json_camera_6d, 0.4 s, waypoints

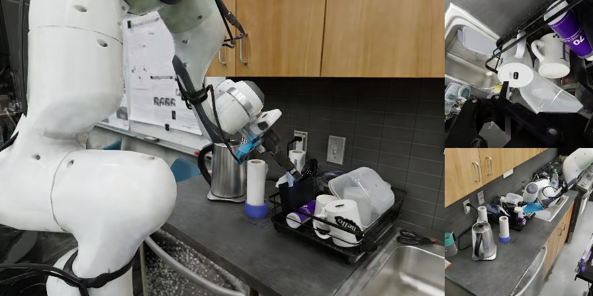R 220 81 853, 66 75 5, 7 -13 99, 89. Camera 520, -1 -97 -25
{"arm": {"position": [0.220, 0.081, 0.853], "rotation": [-0.745, 0.652, 0.140, 0.073, -0.129, 0.989], "gripper": 0.089}}

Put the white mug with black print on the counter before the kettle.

{"arm": {"position": [0.250, 0.101, 0.834], "rotation": [-0.747, 0.633, 0.203, 0.176, -0.107, 0.979], "gripper": 0.089}}
